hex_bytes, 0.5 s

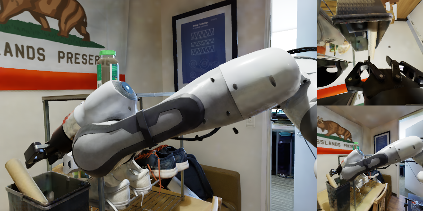R -337 184 571, -76 57 30, -46 -16 -87, 61. Camera 621, 0 6 100, 100 2 0

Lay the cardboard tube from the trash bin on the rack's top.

7BB7C187A7FF7F580D4FB
